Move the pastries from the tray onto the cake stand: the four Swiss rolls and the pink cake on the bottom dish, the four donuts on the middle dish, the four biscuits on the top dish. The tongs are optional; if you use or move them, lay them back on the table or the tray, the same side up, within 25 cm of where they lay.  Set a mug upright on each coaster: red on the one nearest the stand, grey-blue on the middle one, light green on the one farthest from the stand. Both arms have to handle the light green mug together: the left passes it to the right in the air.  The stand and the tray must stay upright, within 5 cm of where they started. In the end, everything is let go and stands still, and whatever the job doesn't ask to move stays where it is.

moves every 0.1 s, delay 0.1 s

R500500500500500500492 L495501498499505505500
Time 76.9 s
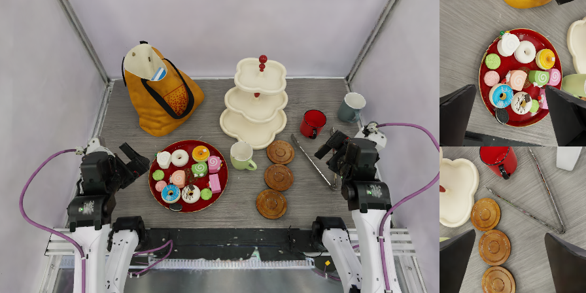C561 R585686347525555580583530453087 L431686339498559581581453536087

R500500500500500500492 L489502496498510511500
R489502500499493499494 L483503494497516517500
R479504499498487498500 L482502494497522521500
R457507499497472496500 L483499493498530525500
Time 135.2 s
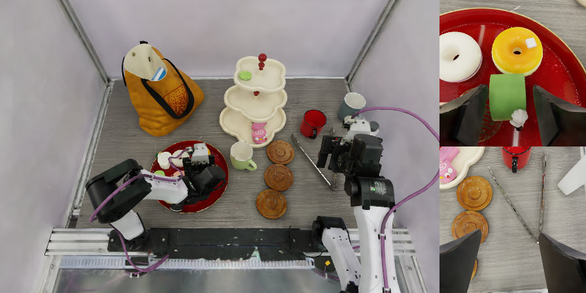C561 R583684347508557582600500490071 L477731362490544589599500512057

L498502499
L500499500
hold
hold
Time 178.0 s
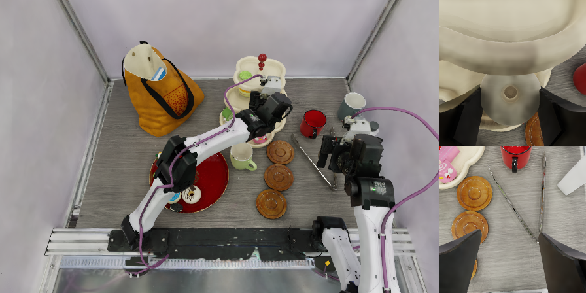C561 R583684347508557582600500490071 L538696403514543589599497486061

L491510511502495503490
L491510510501495503490
L492507506501496503490
L495499502
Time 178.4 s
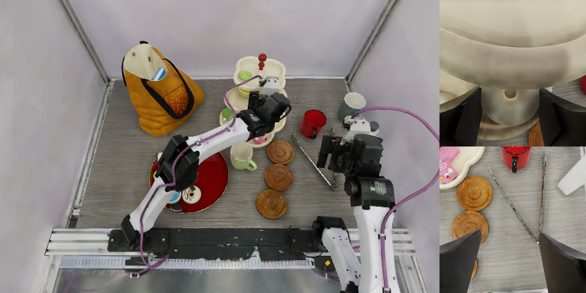C561 R583684347508557582600500490071 L537700406510542590599499489061

L498496499
L499496499
L499496499
L500496499
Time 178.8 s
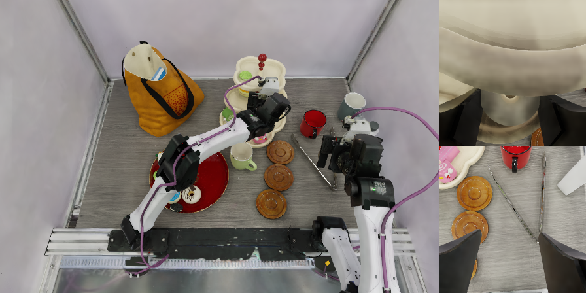C561 R583684347508557582600500490071 L536700406509542590599500490061

L500496499
L500496500
L500496500
L500496500
L501496500
L501496500
L500496500500500499523
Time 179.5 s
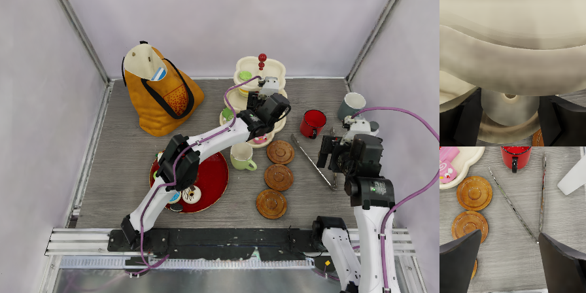C561 R583684347508557582600500490071 L536700406508542590600501490061

L500496500500500499523
L501496500500500499520
L503498498
L503497497
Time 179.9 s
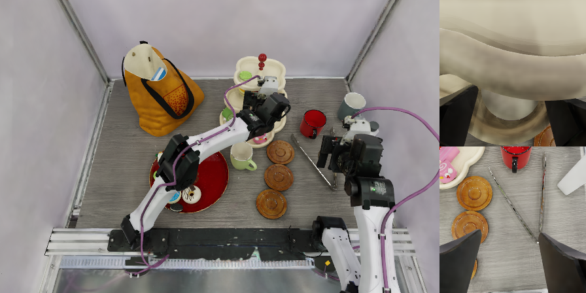C561 R583684347508557582600500490071 L535699406507542591600501492082

L503496496
L502489493499502500500
L501483489
L499475475499501499500
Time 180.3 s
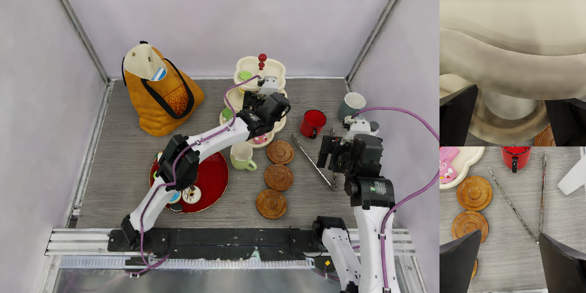C561 R583684347508557582600500490071 L534699406506543590600503492082

L499467462501499497500
L495465452502498497500
L491465450502496496500
L471475460503489496500
